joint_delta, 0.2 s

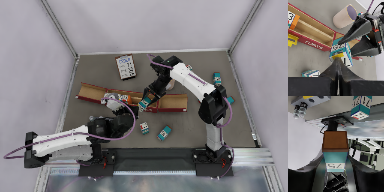R joints 38 115 110 -81 -36 77, 232 32 208, -33 50 -80, -65 -73 -19, 35. L joints -74 52 46 -29 -54 -73, 188 82 239, 91 -24 -35, 4 -77 64, 0. Camera -157 10 965, 49 4 -87, 0 -100 -5

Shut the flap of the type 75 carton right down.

R500496495502500504489 L522510492538540524500
